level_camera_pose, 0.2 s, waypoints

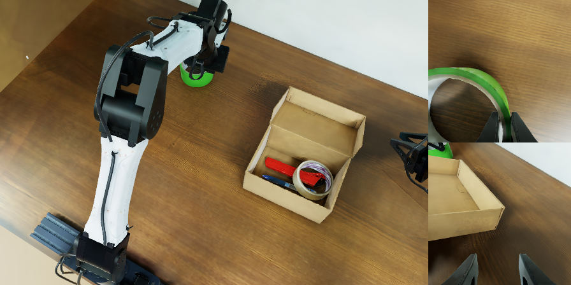R 412 709 382, -55 37 75, 83 14 54, 33. L -10 760 636, 12 91 39, 96 0 -29, 10. Camera 811, 0 88 47, 100 0 0
R603677345445537575583514554033 L498690409512591539596500471010

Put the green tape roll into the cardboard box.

R603677345445537575583514555034 L497690408512592538596500471000
